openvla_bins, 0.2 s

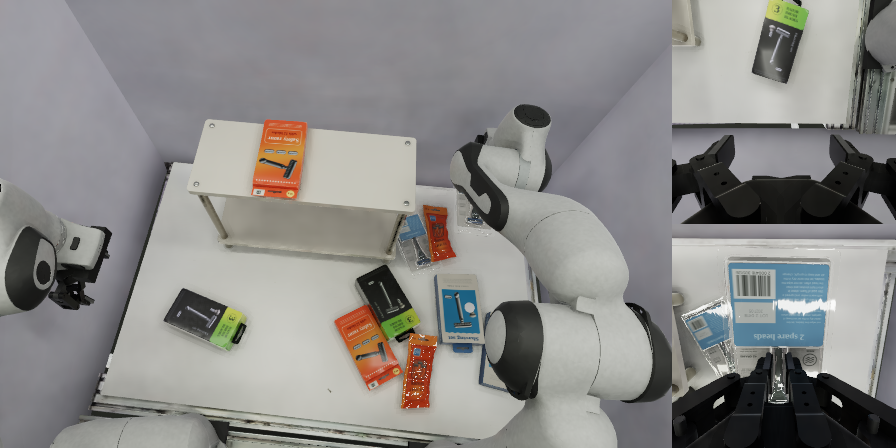R 363 -68 1109, -3 42 91, 99 11 -2, 11. L -468 105 837, -2 43 90, -9 90 -43, 85. Camera 1177, 2 -43 -90

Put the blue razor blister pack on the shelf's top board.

115 116 96 129 127 127 0 128 128 128 128 128 128 255
